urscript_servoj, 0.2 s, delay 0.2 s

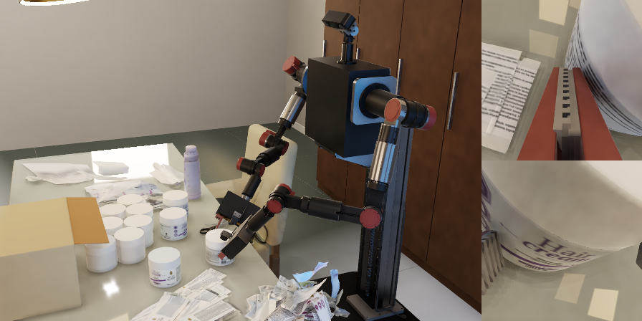R joints 126 -102 -131 -56 9 41 -26, 483 57 50, 63 43 -64, 77 -46 45, 70. L joints -106 -81 131 -88 -25 54 2, 523 162 52, 42 -49 -76, -67 -74 11, 0. Camera 985 1617 941, -32 -88 -34, -94 34 0
servoj([2.2024, -1.7727, -2.2943, -0.9784, 0.1488, 0.7232, -0.4580]) # right
rq_move(0) # right
servoj([-1.8469, -1.4082, 2.2943, -1.5302, -0.4310, 0.9417, 0.0362]) # left
rq_move(255) # left

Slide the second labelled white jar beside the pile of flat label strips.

servoj([2.1829, -1.7355, -2.2658, -1.1447, 0.1749, 0.8949, -0.4952]) # right
servoj([-1.8625, -1.3915, 2.2851, -1.5269, -0.4702, 0.9520, 0.0531]) # left
